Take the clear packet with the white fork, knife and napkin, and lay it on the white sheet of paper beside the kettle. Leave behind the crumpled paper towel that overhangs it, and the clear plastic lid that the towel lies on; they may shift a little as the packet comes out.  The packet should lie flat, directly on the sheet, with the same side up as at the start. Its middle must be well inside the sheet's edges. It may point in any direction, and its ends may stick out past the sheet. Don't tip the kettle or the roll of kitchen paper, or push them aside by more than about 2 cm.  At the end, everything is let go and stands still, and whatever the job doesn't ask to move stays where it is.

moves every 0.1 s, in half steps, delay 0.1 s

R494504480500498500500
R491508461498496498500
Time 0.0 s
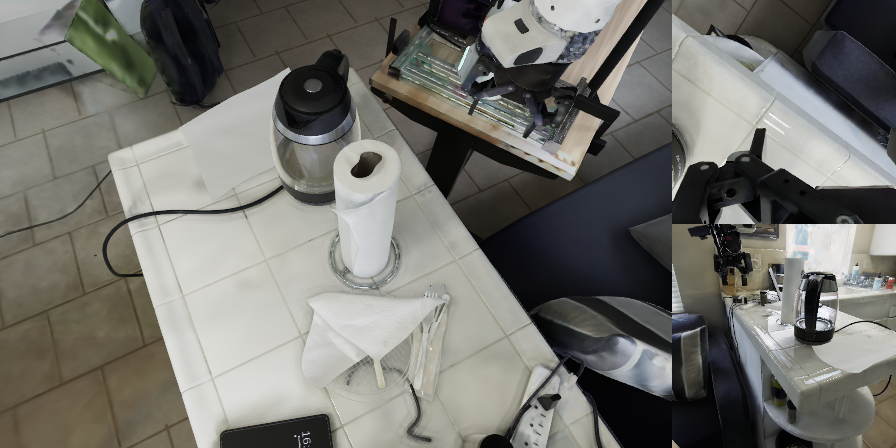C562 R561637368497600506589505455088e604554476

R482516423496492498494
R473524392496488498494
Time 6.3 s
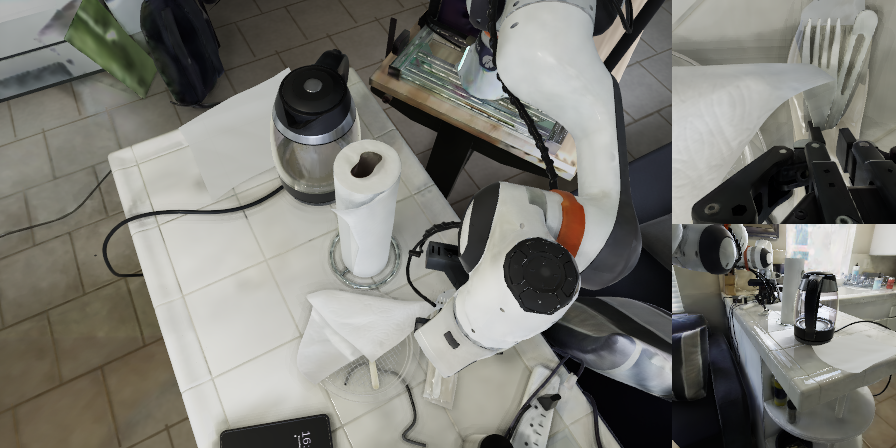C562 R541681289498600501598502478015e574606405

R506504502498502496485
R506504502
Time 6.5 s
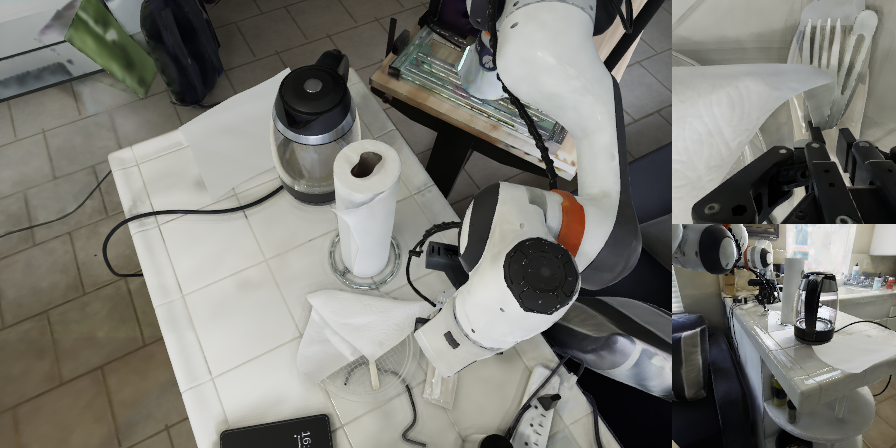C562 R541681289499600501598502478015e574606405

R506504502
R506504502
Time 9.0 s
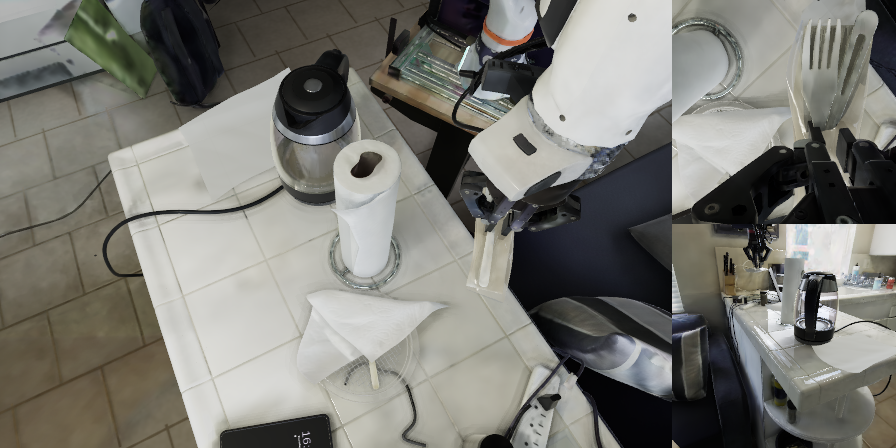C562 R546618319501600499595499470015e582569433

R443370639502532498490
R428390648502542498490
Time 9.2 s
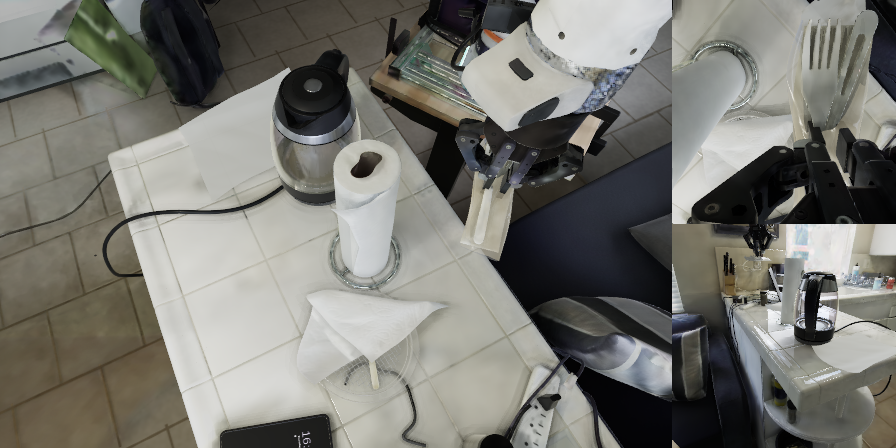C562 R542608328501600498593498464015e582565439

R408422650502546496490
R392444649500548494490
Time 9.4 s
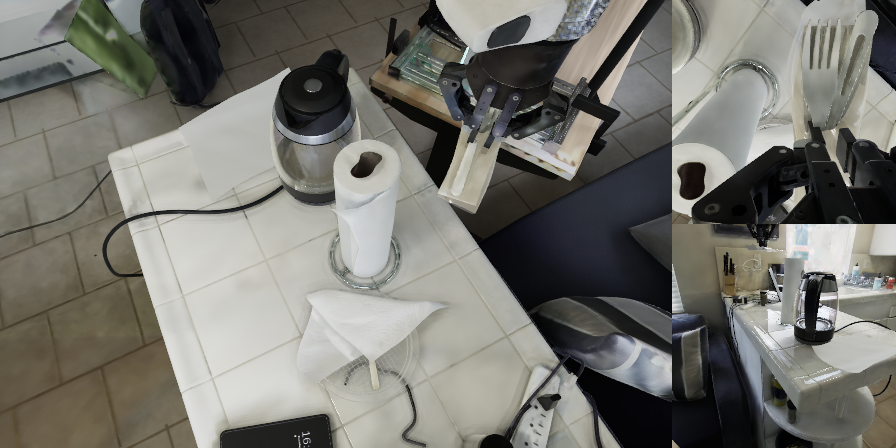C562 R535601339501600498589498454015e583562445

R379468640500544494490
R370482633500540494490
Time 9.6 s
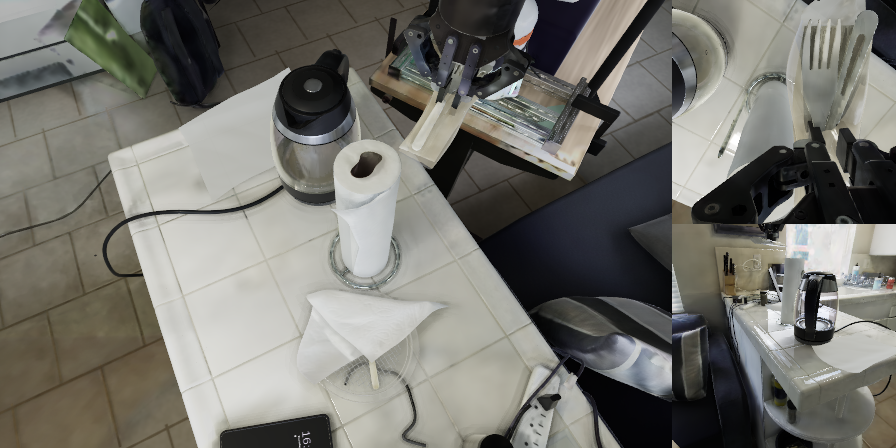C562 R524599350502600497583496444015e583560450

R365494619500534494490
R360500606498528494490
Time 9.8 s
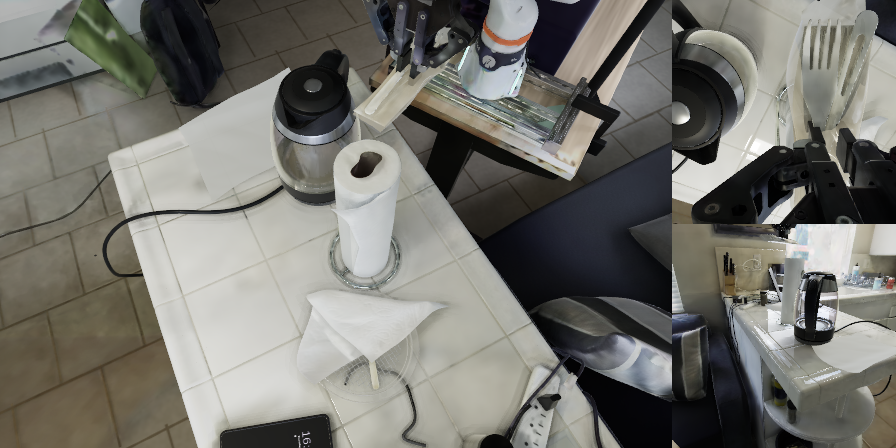C562 R513599360504600496576495435015e582559454

R353506594496522496490
R346510585496518496490
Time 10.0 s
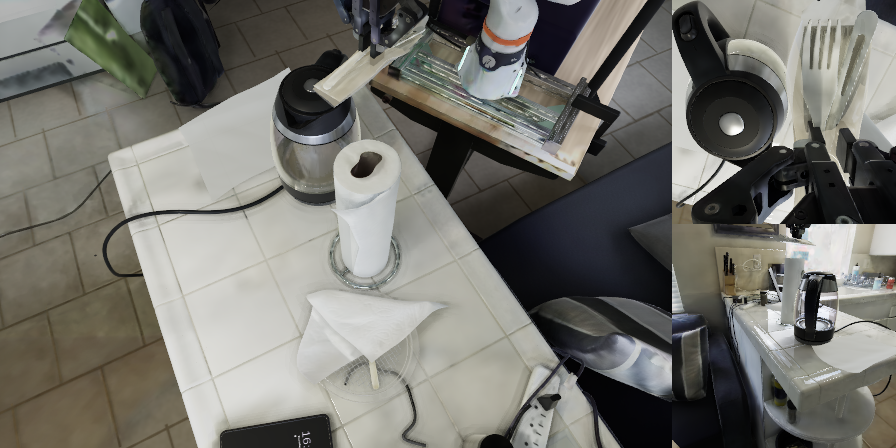C562 R502600369505600495571493430015e579559456

R339518571496516498490
R334522561496512498490
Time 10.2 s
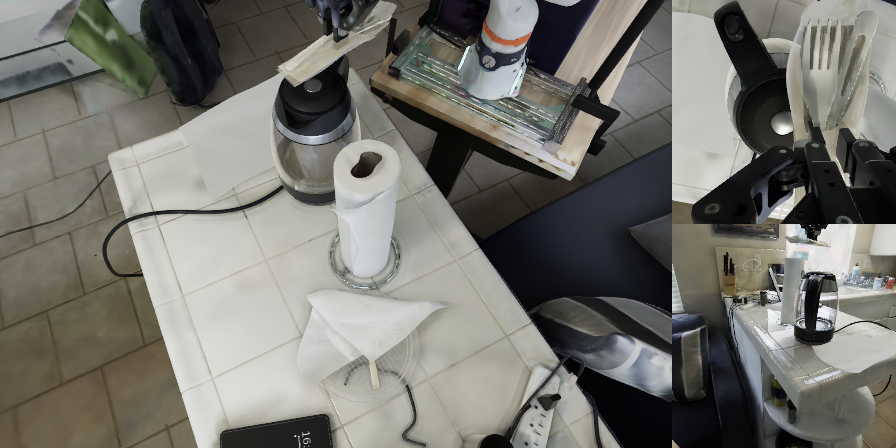C562 R491603377506600494567491426015e576560456

R332536554496510498490
R332546552496510498490
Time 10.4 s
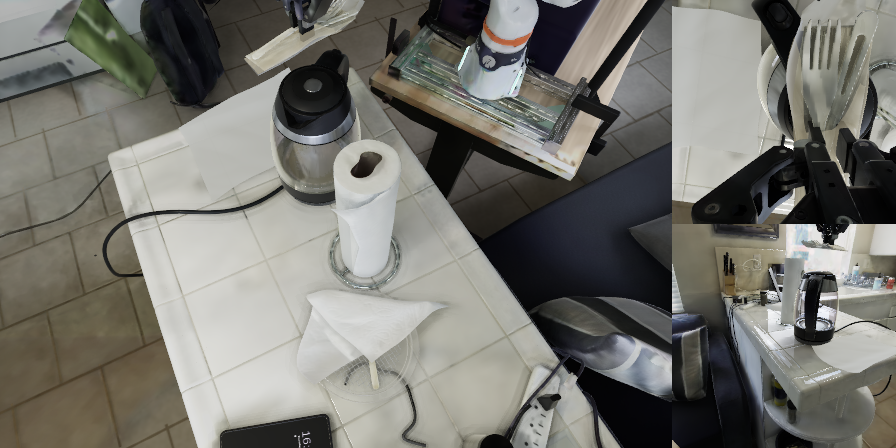C562 R479606383507599492563490423015e571562455

R343572547496508500490
R353592544496508500490
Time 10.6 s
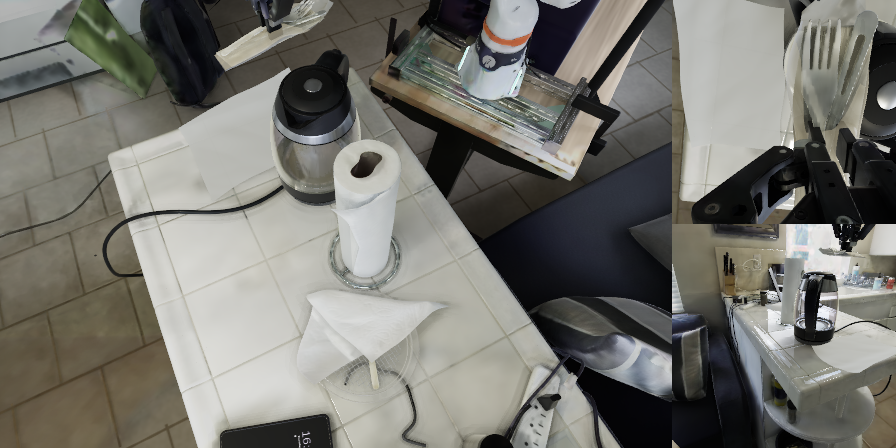C562 R468612389508599491560488421015e565565454

R379616538
R398630534498504500490
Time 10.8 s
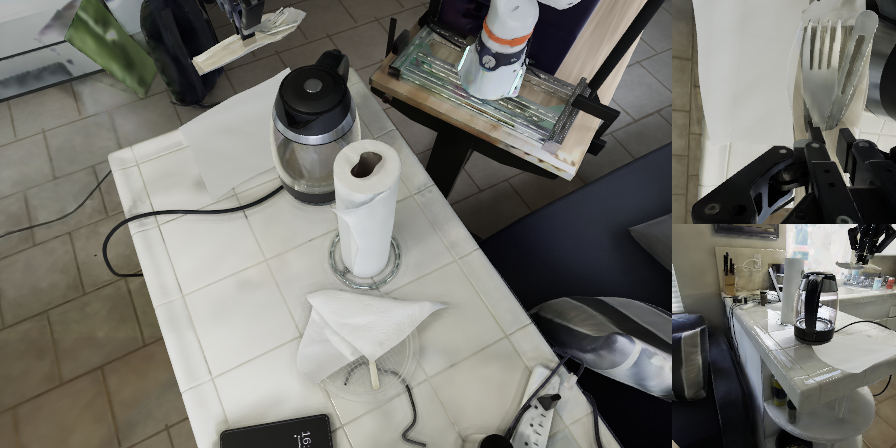C562 R456625395508599489557486419015e558569454

R428646526
R450658522498500502490
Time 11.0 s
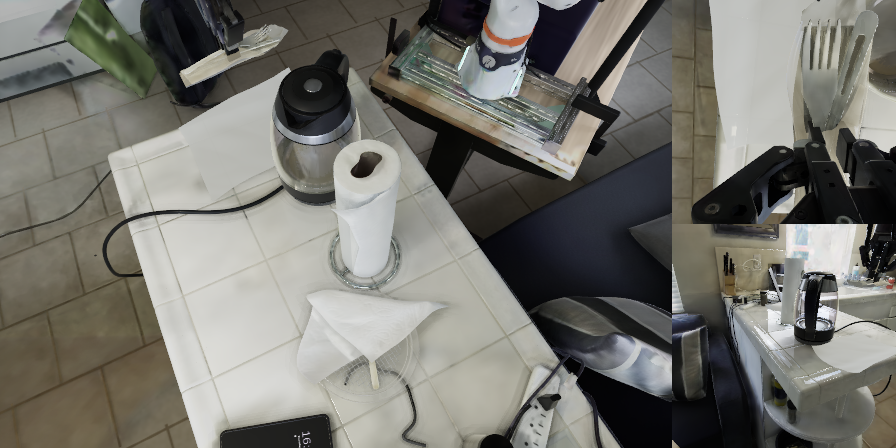C562 R451634397508599489556486418015e556570453

R473662516
R491664513
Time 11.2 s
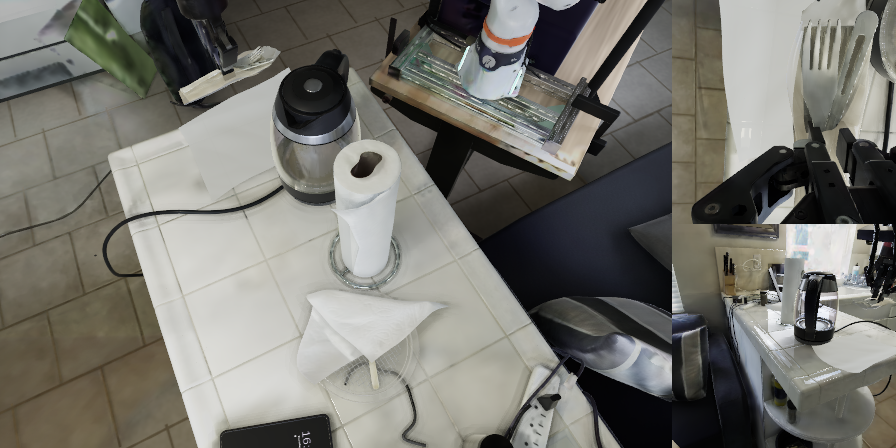C562 R448648399508599488555486418015e554572453

R502644506
R506624502
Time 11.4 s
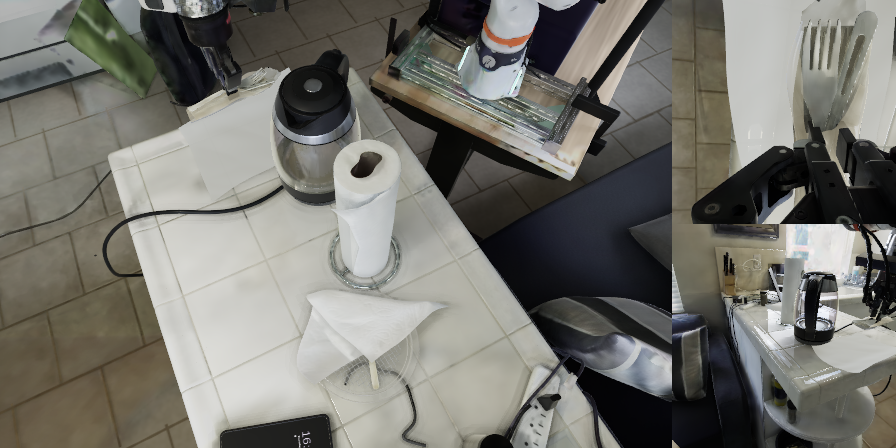C562 R448664402508599488554486417015e553573453

R504590494
R499564488
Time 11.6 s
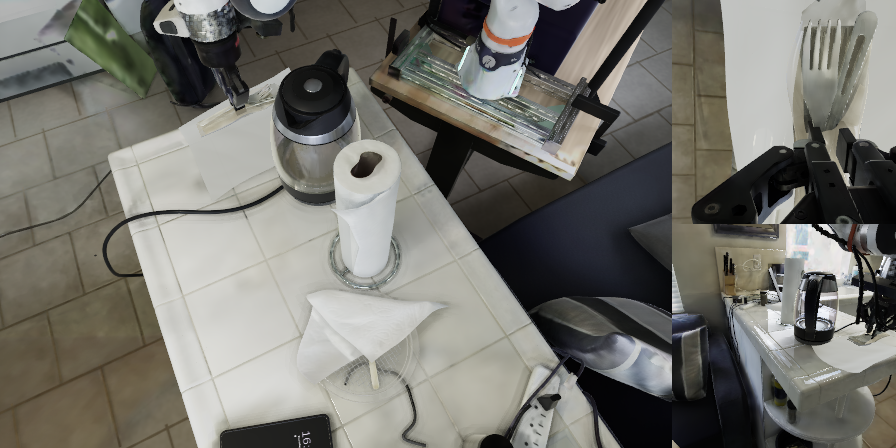C562 R449672403508599489554486417015e552573453

R495538482498494502490
R490522479498494502490
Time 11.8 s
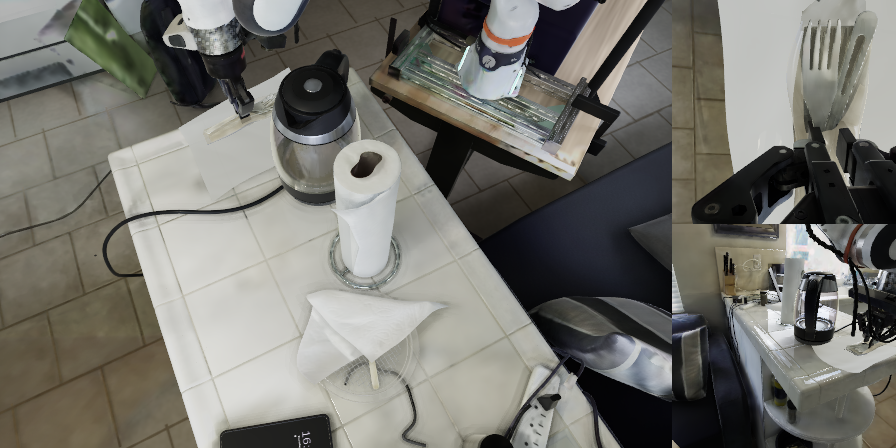C562 R450677403508599488554486417015e552574452

R488506477498494502490
R486496477500494504490
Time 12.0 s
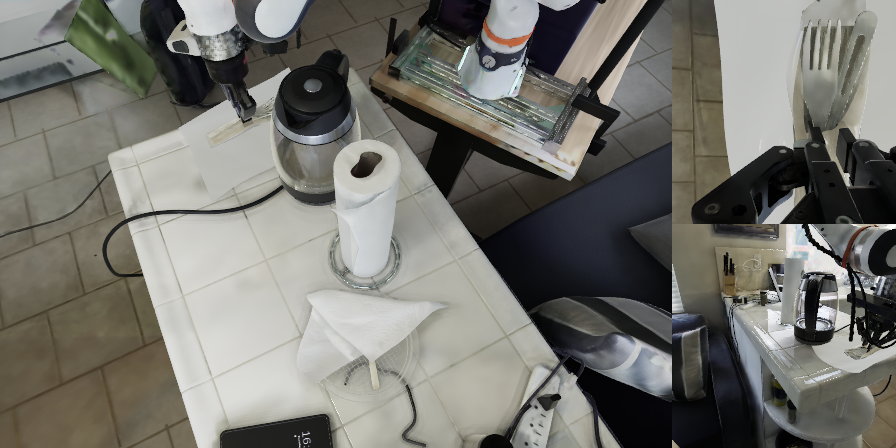C562 R450678403509599488554485417015e551574452

R486492477500492504490
R486490477500492504490
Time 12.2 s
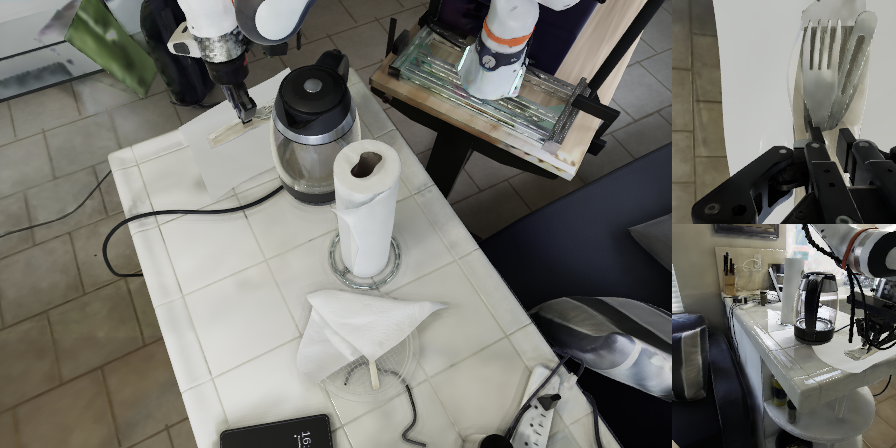C562 R450679403508599488554486417015e551574452

R488490477500492502490
R488488477500492502490
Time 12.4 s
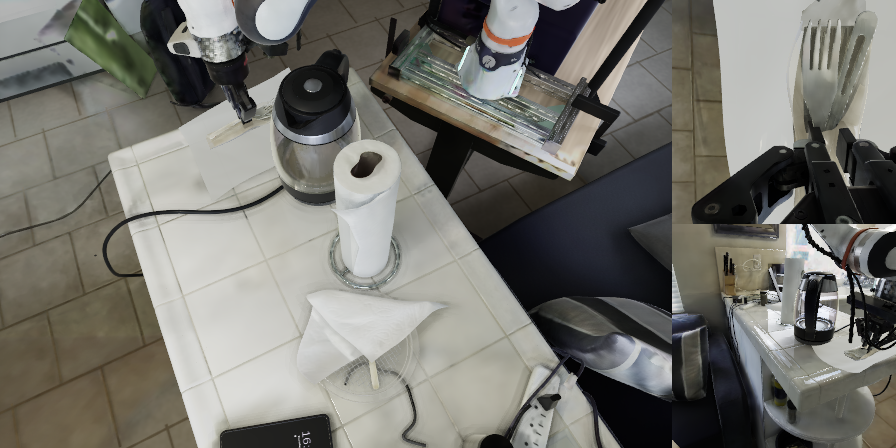C562 R450679403508599488554486417015e551574452

R486490479500494502490
R487492485
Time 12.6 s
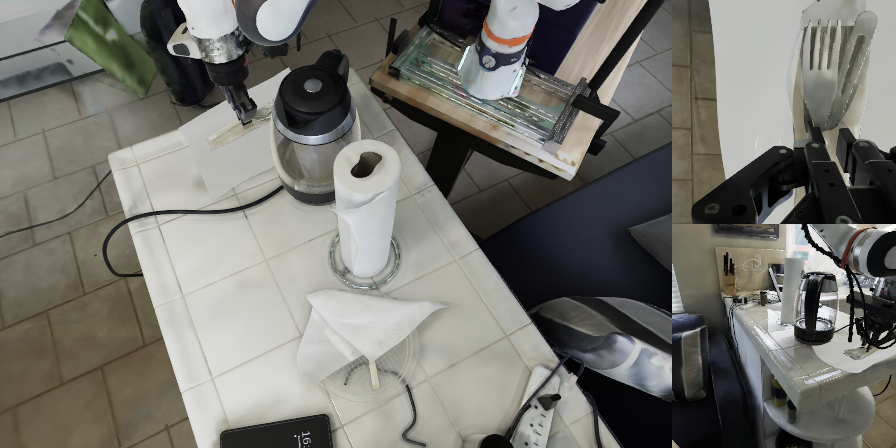C562 R450678401508599488556486418015e551575452

R489496493
R494500500
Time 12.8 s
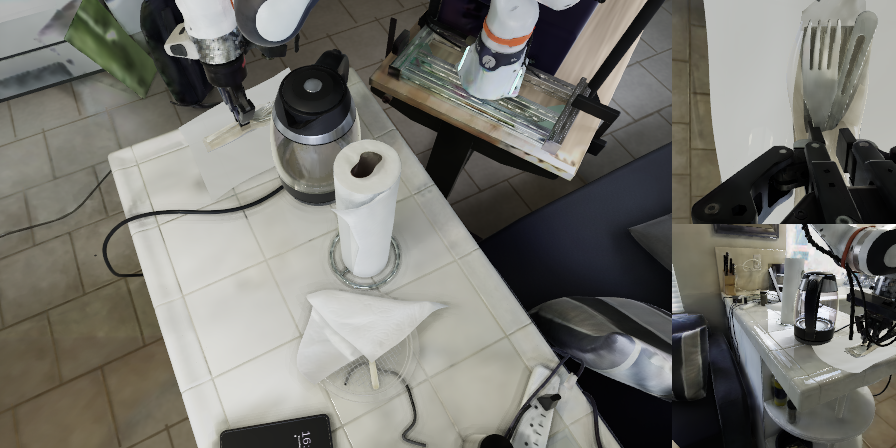C562 R449677400507599488556486419015e551575451

R498502504
R502500506
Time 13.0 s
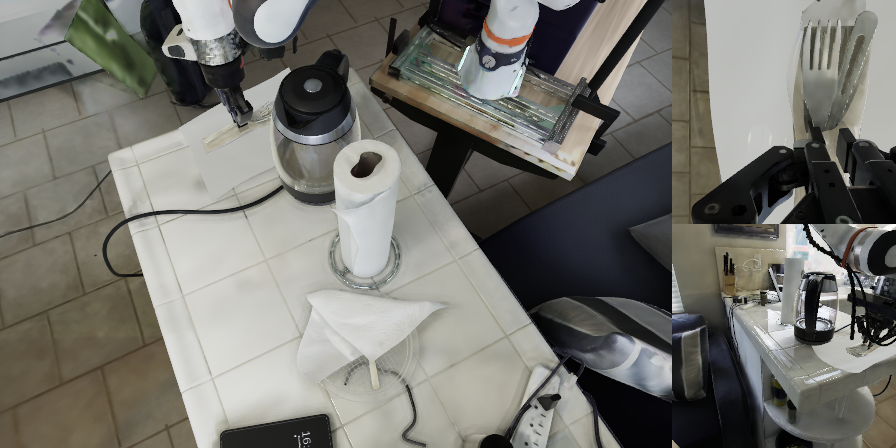C562 R448678400507599488557486419015e550576451

R503498508
R503496508
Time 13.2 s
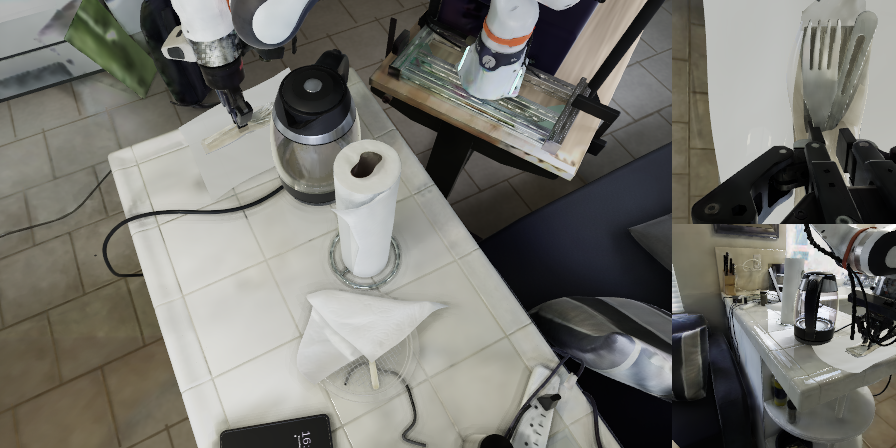C562 R448678400508599488557486419015e550576451

R503498508
R502498506
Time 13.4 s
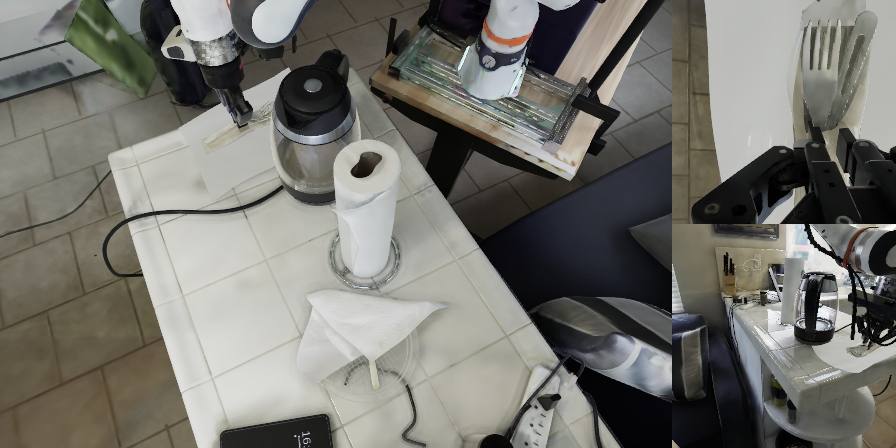C562 R448678400508599488556486419015e550576451

R502498504
hold
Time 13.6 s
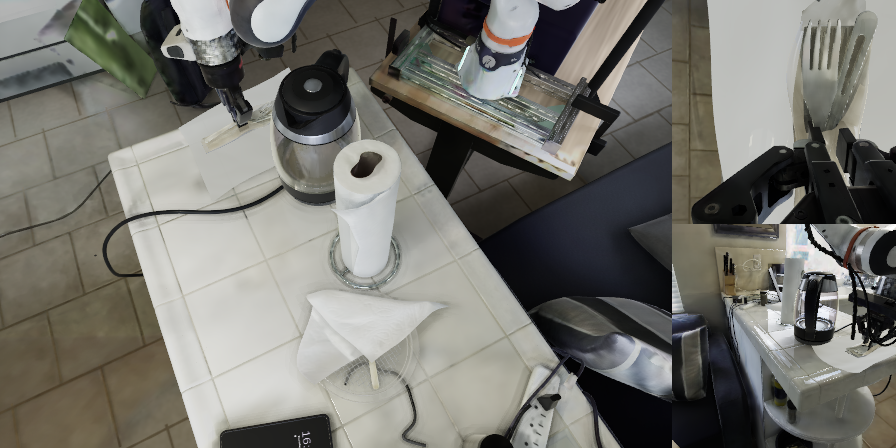C562 R448678400508599488556486419015e550576451

hold
hold
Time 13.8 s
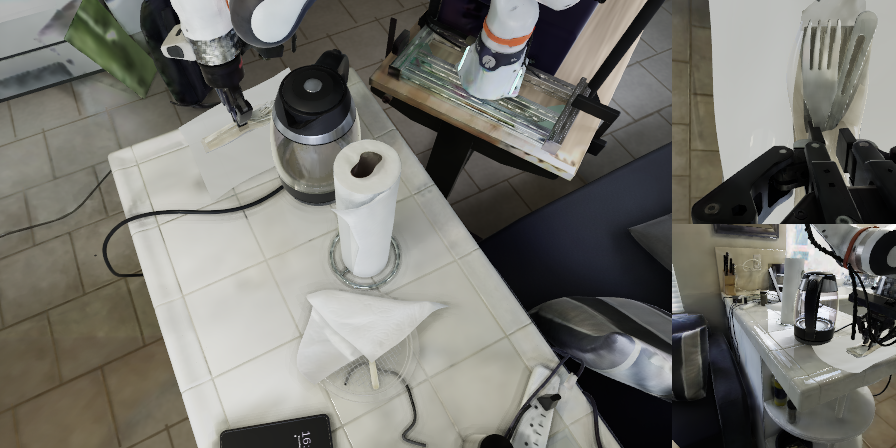C562 R448678401508599488556486419015e550576451

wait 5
R504506500
R504514500
R504514500500500500525
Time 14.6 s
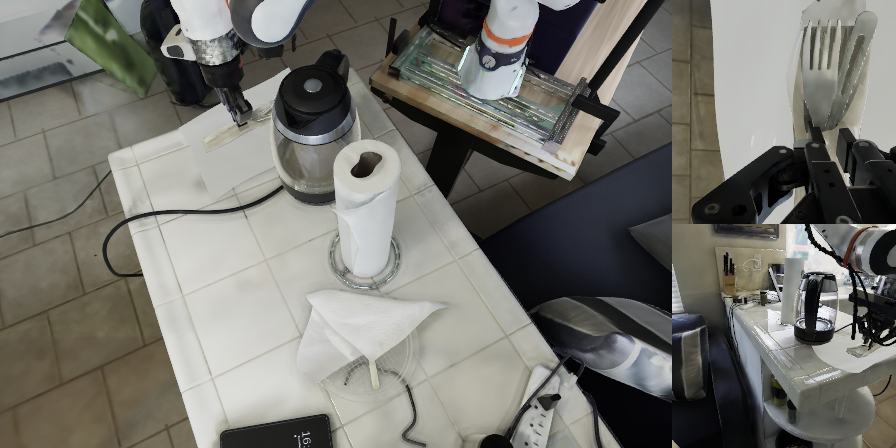C562 R448678401508599489557486419015e550576451

R502514500500500500525
R500512498500500502524
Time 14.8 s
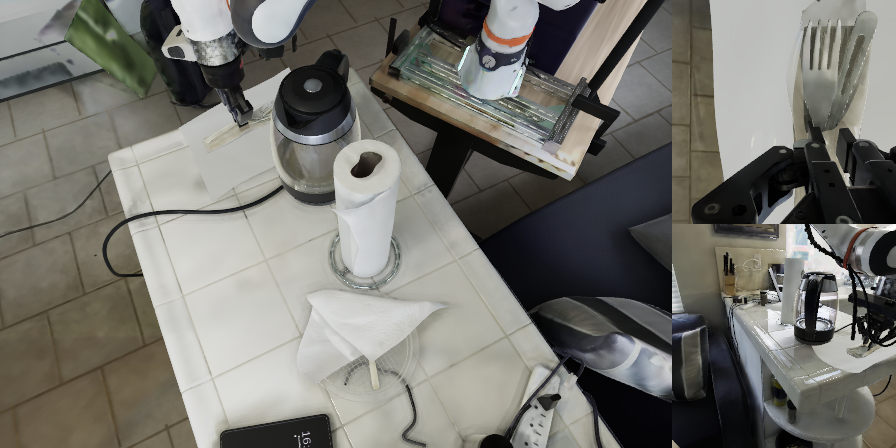C562 R449678401508599489556486419024e550576451

R500510498498500502515
R500510498498500502506
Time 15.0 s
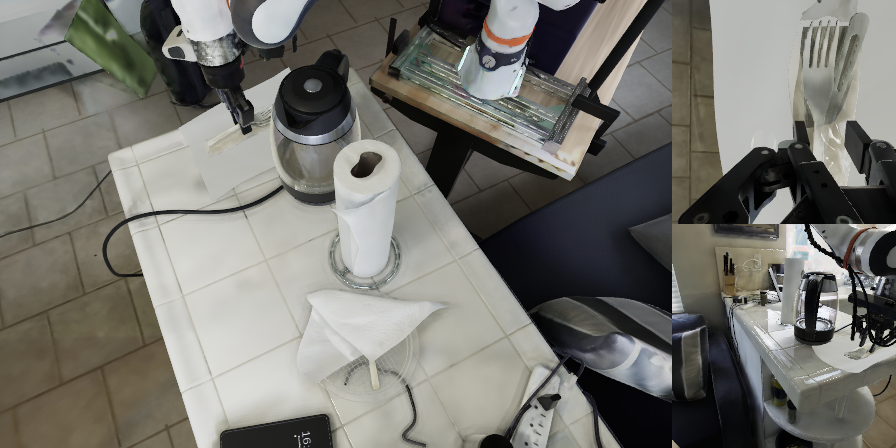C562 R449678401508599489556486419040e550576451

R500510498
R498508498
